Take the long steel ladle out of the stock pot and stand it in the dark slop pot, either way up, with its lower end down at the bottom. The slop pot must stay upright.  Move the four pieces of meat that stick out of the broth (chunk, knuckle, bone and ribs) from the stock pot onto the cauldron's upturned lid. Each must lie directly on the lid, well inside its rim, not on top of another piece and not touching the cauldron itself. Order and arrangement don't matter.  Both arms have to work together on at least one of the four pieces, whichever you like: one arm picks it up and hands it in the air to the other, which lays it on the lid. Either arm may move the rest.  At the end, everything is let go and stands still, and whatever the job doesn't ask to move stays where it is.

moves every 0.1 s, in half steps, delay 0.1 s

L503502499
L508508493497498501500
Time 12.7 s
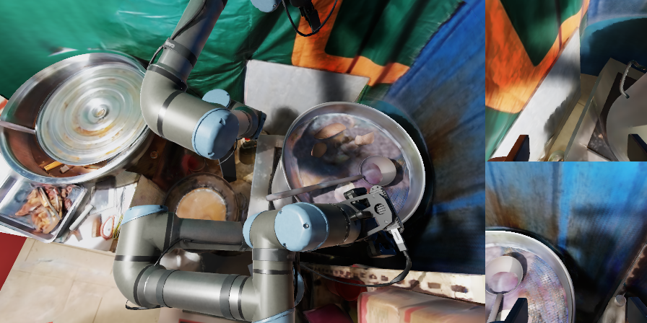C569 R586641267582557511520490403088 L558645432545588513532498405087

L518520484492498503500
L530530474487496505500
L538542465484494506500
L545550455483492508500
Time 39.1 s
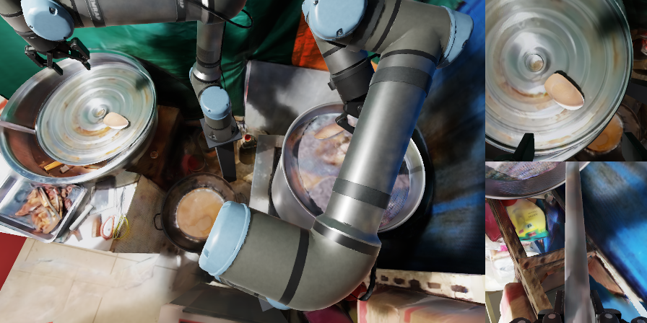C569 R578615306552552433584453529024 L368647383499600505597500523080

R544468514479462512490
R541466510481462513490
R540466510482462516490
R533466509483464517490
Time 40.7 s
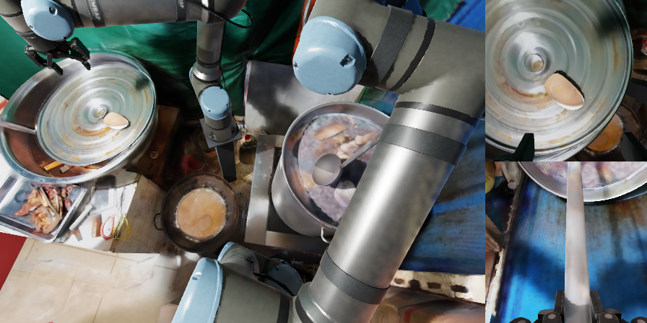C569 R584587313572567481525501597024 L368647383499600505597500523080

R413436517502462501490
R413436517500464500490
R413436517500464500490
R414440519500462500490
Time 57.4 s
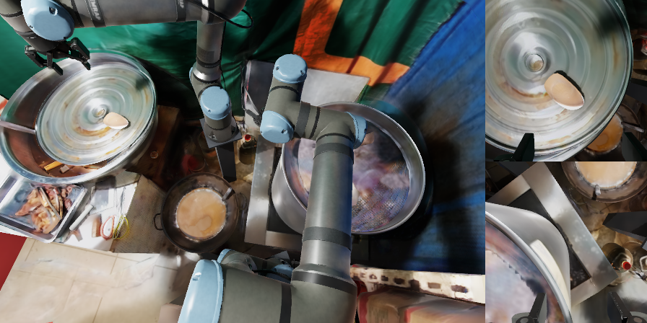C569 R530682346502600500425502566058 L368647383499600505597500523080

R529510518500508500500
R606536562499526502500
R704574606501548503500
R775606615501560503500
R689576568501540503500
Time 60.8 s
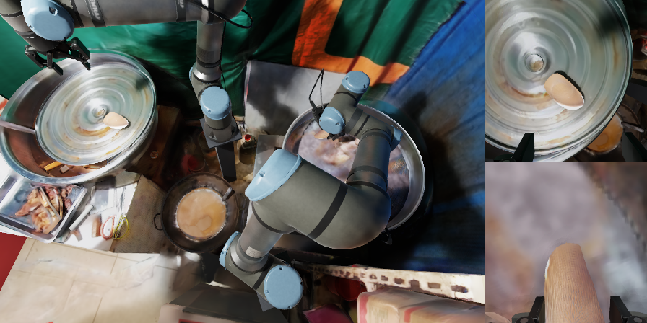C569 R586720368500600500465500594058 L368647383499600505597500523080

R501506498
R500506500
R501506498
R501504498
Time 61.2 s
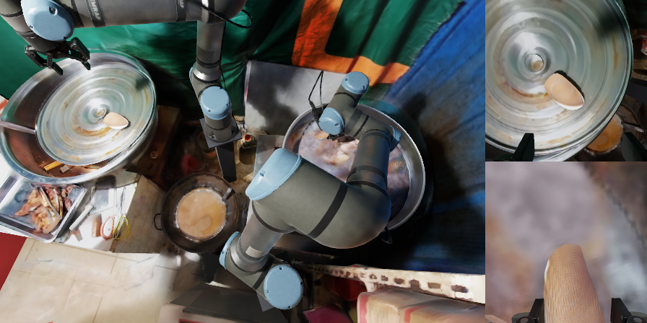C569 R586721368500600500465500594058 L368647383499600505597500523080

R501504498
R500506500
R500506500
R501506498
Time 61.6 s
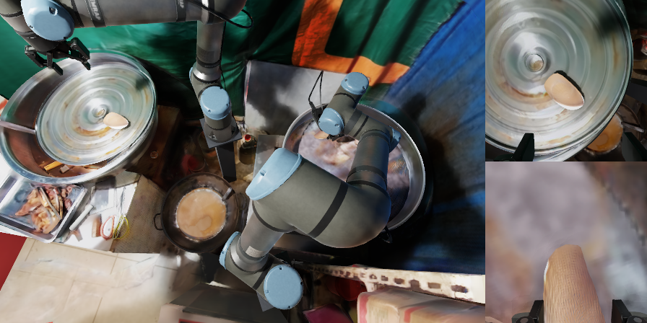C569 R586721368500600500465500594058 L368647383499600505597500523080

R500500500
hold
R500498500
R500496500
hold
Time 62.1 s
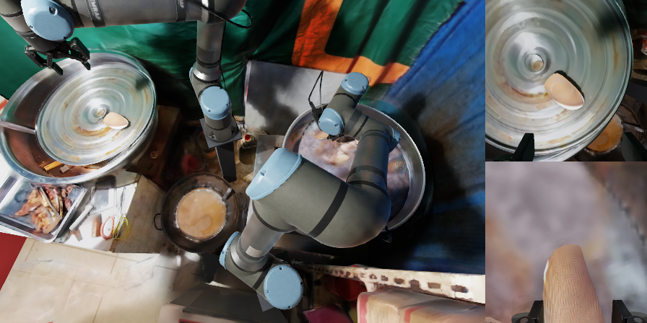C569 R586721368500600500465500594058 L368647383499600505597500523080

hold
hold
R500496500
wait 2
R500498500500500500460
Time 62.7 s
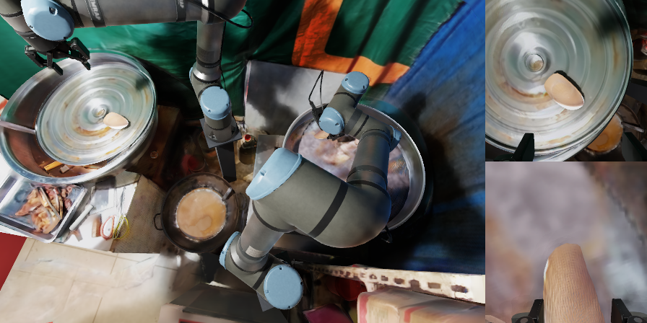C569 R586721368500600500465500594058 L368647383499600505597500523080

R500500500500500500460
R500500500500500500460
R500500500500500500460
R500500500500500500460
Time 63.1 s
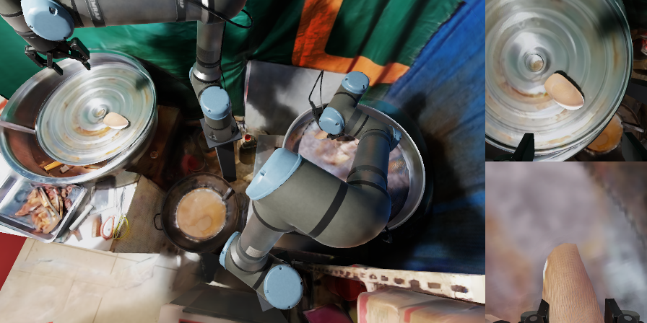C569 R586721368500600500465500594047 L368647383499600505597500523080

R500500500500500500460
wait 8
R500466500
R498434499
R480400495502494496490
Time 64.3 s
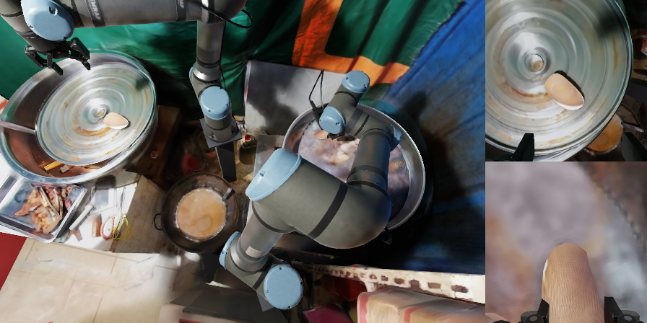C569 R586718368500600499465500594047 L368647383499600505597500523080

R461394489503490495490
R431400479504482491490
R413414473507478490490
R400426469508474488490
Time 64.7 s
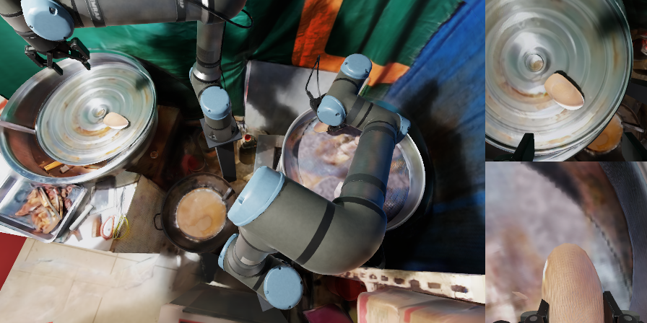C569 R577700365504600502458500591047 L368647383499600505597500523080

R401428471509476486490
R401428471509476486490
R399428471508476488490
R400426469508474488490
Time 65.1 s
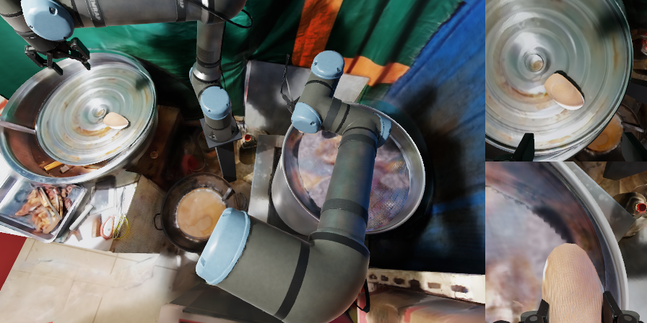C569 R559686360511599508444500583047 L368647383499600505597500523080

R400428469508476488490
R400428469510476489490
R402430470509476491490
R400428469509476491490
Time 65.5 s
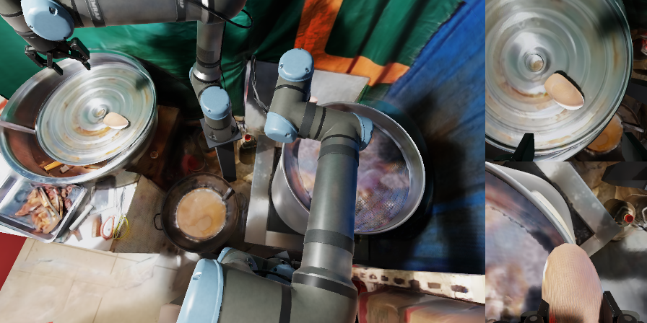C569 R540672354516597516432500573047 L368647383499600505597500523080

R400428469510476489490
R399426471511476490490
R401428471511476490490
R401426471511476492490
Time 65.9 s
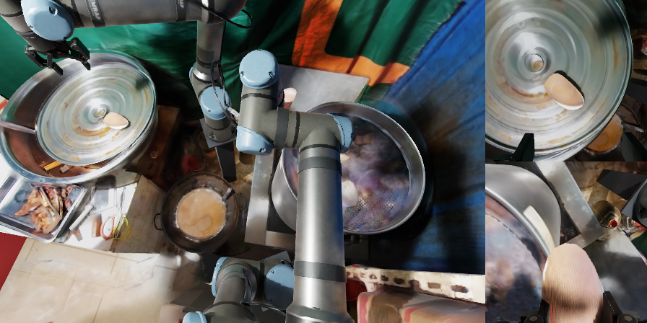C569 R522659349519595525421500562047 L368647383499600505597500523080

R399426471512478493490
R436452481509486495490
R475480493504494497490
R502500501
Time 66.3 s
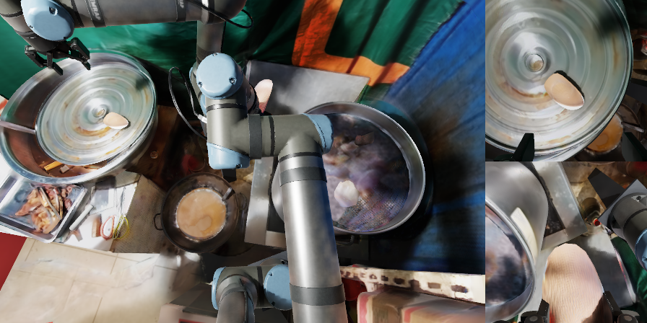C569 R507648344520592533415500552047 L368647383499600505597500523080

hold
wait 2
R487504514500496500490
R445510543503488499490
R378524582505474498490
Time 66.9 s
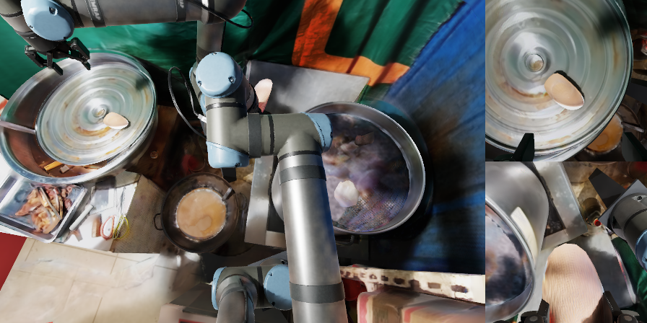C569 R505649346520592533414500551047 L368647383499600505597500523080

R303542609508460497490
R236566613508450497490
R311550569505466498490
R279568549505464498490
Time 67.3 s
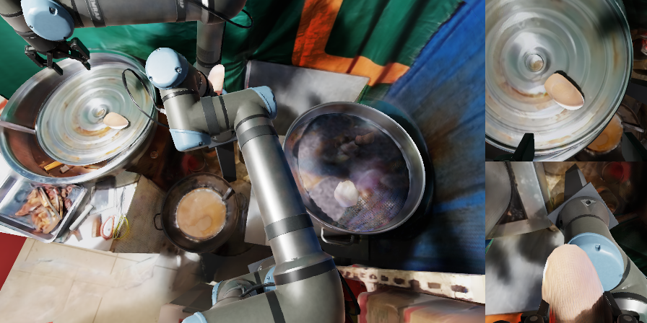C569 R470657364512590541404500528047 L368647383499600505597500523080

R225590526510456498490
R254582517507462499490
R261592483507464499490
R245604456507462499490
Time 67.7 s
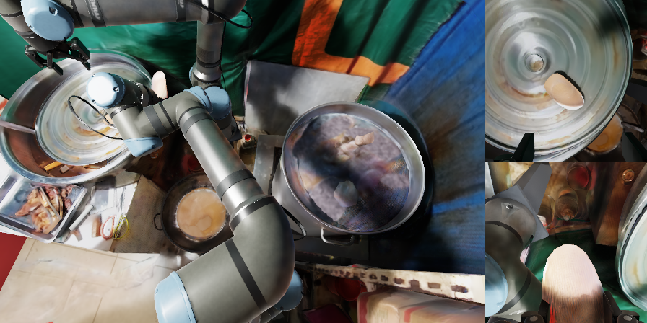C569 R427671368503588547400500505047 L368647383499600505597500523080

R274594454506466501490
R318584441504472500490
R344574438504476502490
R342578431504476500490
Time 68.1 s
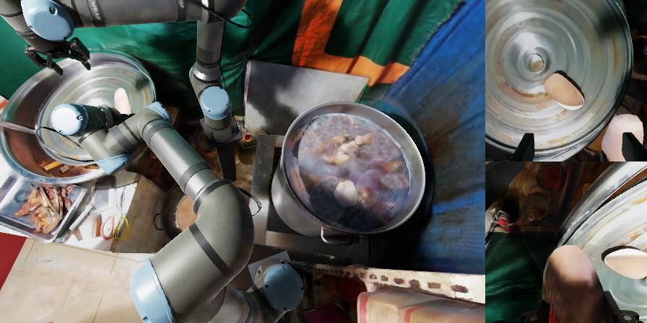C569 R389687359493587549401500485047 L368647383499600505597500523080

R435534470502490501490
R485508493
hold
hold
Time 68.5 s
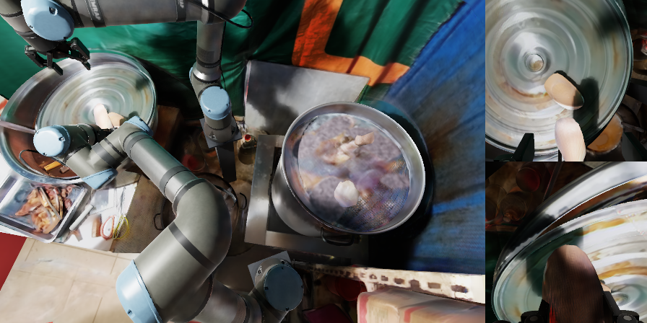C569 R375694353489586550403500478047 L368647383499600505597500523080

hold
R498468514502502501490
R494434526501506503490
R490400540500508504490
R491392542498508504490
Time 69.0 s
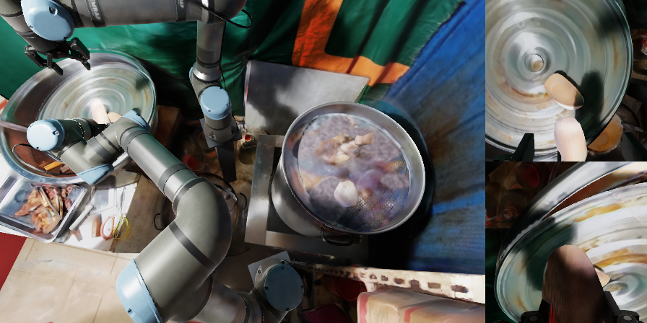C569 R374687356489586550402499479047 L368647383499600505597500523080

R490388544498506504490
R490392544498508504490
R490394544497508505490
R490396544498508504490
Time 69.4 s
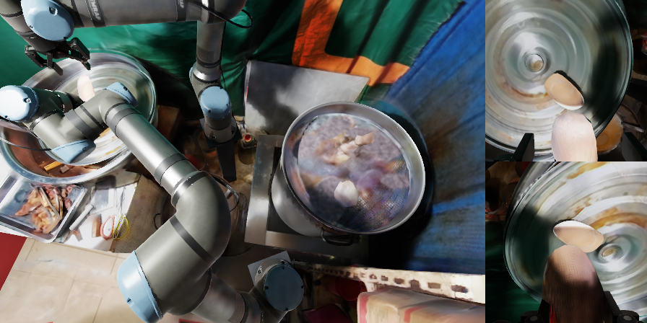C569 R372666364489586550401497484047 L368647383499600505597500523080

R493418534
R494438526
R498472514
R498488508
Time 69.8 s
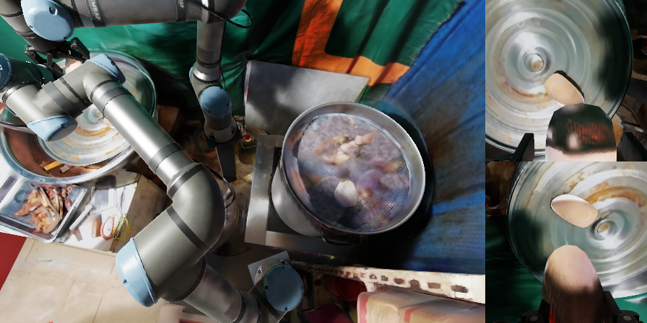C569 R371651370489586550401495487047 L368647383499600505597500523080

hold
hold
hold
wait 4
L500500500500500500460
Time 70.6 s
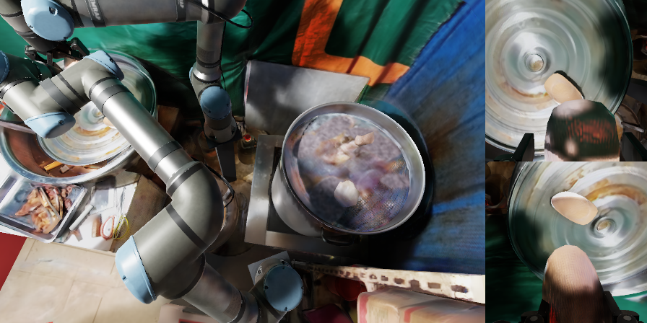C569 R371651371489586550401495487047 L368647383499600505597500523080

L500500500500500500460
L500500500500500500460
L500500500500500500460
L500500500500500500460
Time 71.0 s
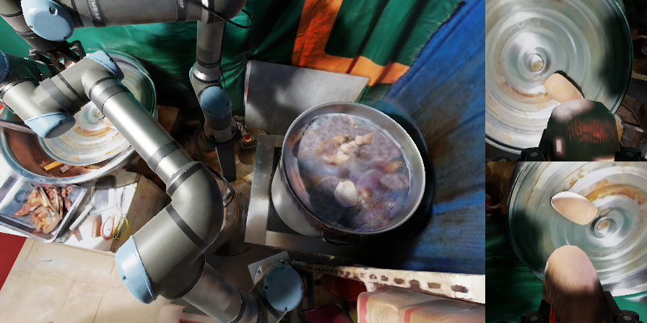C569 R371651371489586550401495487047 L368647383499600505597500523047

L498500499500500500460
L498500499500500500460
L500500500500500500460
L500500500
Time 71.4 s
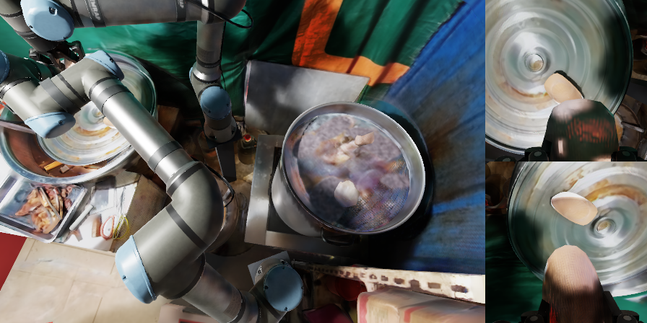C569 R371651371489586550401495487047 L368647383499600505597500523045

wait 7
R500500500502500501530
R500500500502500501530
R501500498500500500530
R499498497499500502522
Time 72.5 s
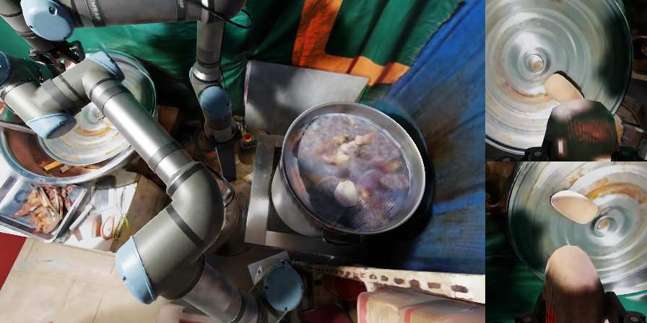C569 R371651371489586551401495487061 L368647383499600505597500523045

R499500497499500502509
hold
hold
hold
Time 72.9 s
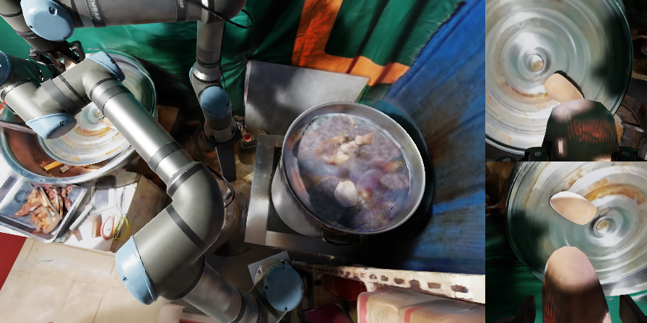C569 R371651371489586550401495487076 L368647383499600505597500523045

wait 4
R504486486
R507472470
R511452448
R512442437
R514436432
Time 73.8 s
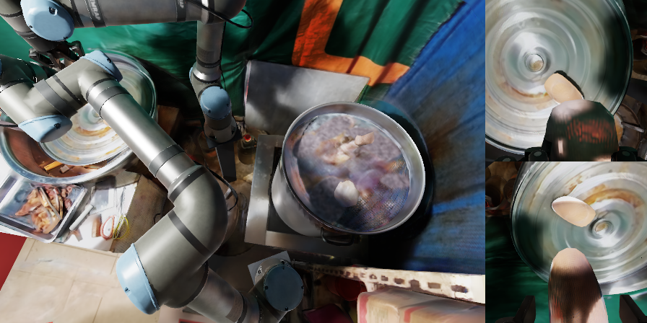C569 R372645365489586550401494487076 L368647383499600505597500523045

R514436432
R510460456
R502484481
hold
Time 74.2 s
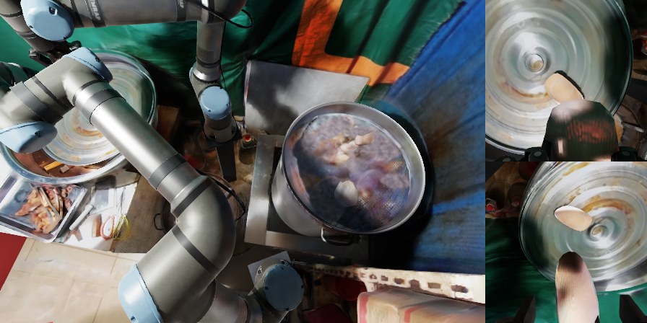C569 R374635354488586550401494487076 L368647383499600505597500523045

hold
R496506494499498497500
R489520475496496498500
R478538448495492497500
R469560415492488498500
R466572387489482495500
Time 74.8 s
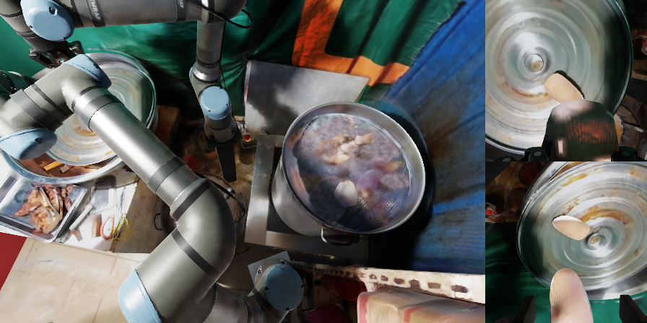C569 R372640349488587548401495484076 L368647383499600505597500523045

R468590359485480493500
R474602338484476492500
R484616316483474494500
R501624300482472492500
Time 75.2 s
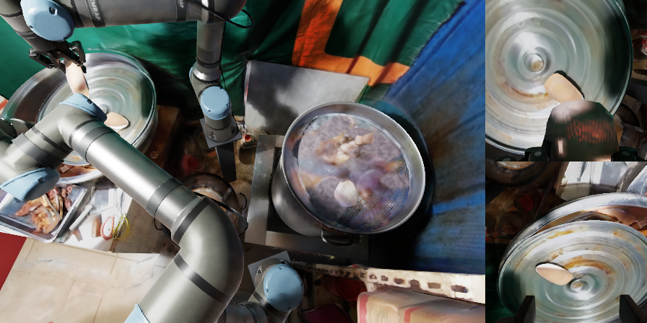C569 R367657323486592538404497471076 L368647383499600505597500523044

R518632286482472492500
R539636280481472489500
R559638278481472489500
R580636281482472487500
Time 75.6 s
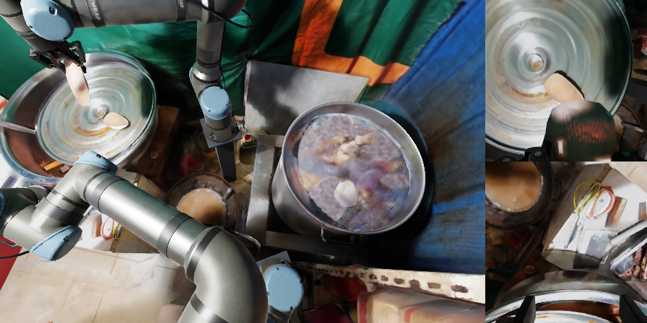C569 R372682283487596524411499455076 L368647383499600505597500523044

R597632287482472487500
R613626301484474488500
R623616317484476488500
R628606339485478489500
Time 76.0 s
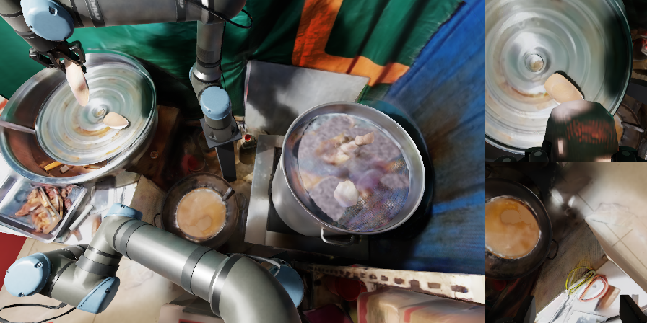C569 R390707245492599511420500441076 L368647383499600505597500523044

R624592361487480490500
R613578385489484490500
R598562409493486492500
R575544434494490495500
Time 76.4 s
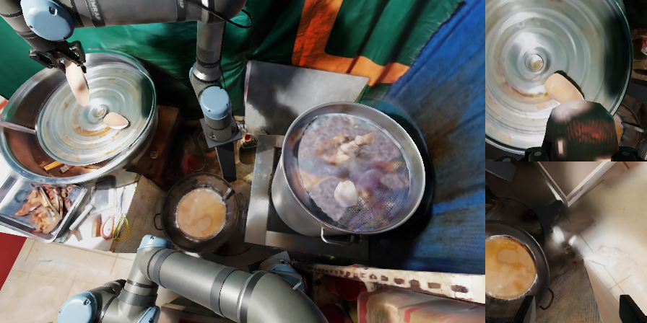C569 R412723221498600502427500431076 L368647383499600505597500523044

R547526460497494496500
R519510482
R504504495
hold
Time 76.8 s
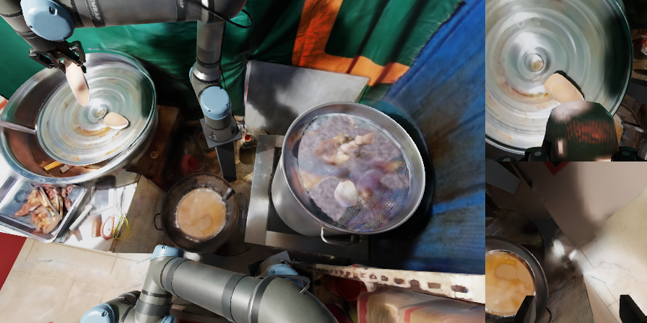C569 R420728214500600500430500429076 L368647383499600505597500523044

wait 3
L496506503
L489522508498496495490
L481546518494492489490
L474572528491488481490
L471594539487486476490
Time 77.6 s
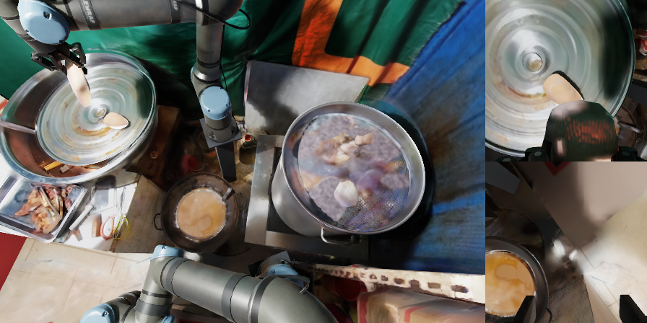C569 R420728214500600500430500429076 L366652385504600503596496526044

L468612549481482474490
L470624559476482476490
L475632568471482478490
L483636574467484480490
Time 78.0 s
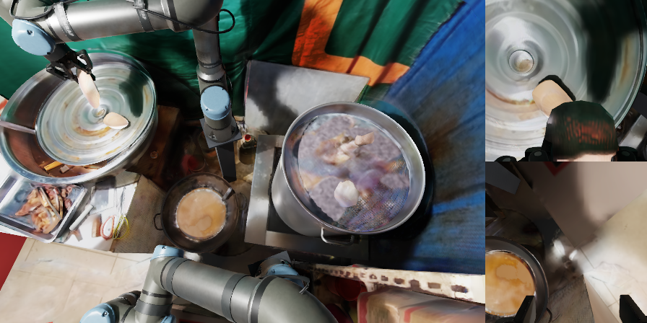C569 R421728214500600500430500429076 L360672394519598492591485538044

L490636577464484483490
L498630574462488487490
L505620571462490491490
L508606563465494495490
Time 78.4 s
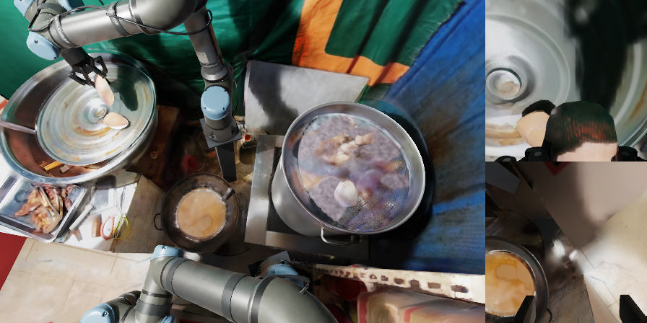C569 R421728214500600500430500429076 L359696407530591472586486549044

L510588553470496499490
L512568541478498501490
L509542524487498500490
L504520511
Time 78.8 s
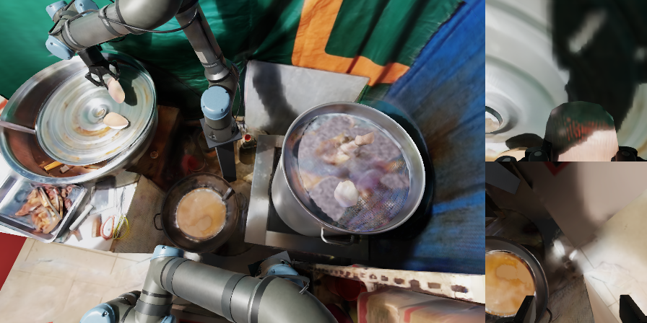C569 R421728214500600500430500429076 L361711417532585458584495553044

L501506503
hold
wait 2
L500512500
L500524500
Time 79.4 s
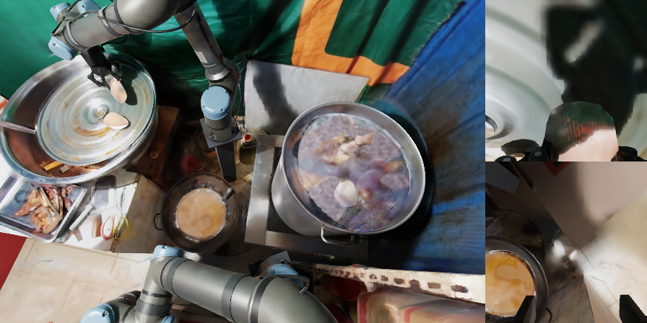C569 R421728214500600500430500429076 L361713417532584457584495554044

L500534500
L500522500500500500528
L500508500500500500528
L500500500500500500528
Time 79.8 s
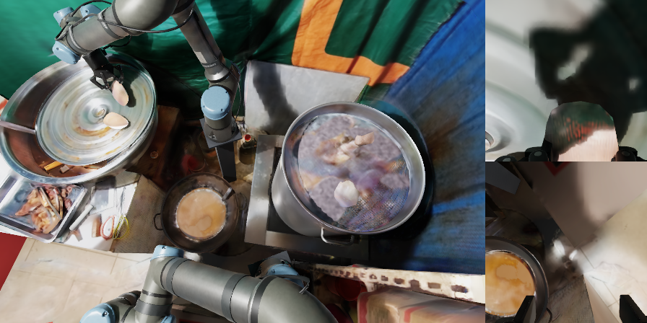C569 R421728214500600500430500429076 L361717417532584457584495554048

L500500500500500500521
L500500500500500500509
hold
hold
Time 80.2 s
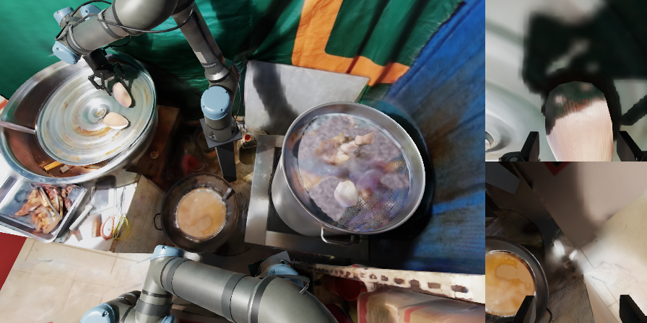C569 R421728214500600500430500429076 L361717417532584457584495554072

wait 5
L492480512
L485460522
L474430536
L469418543
L477410531
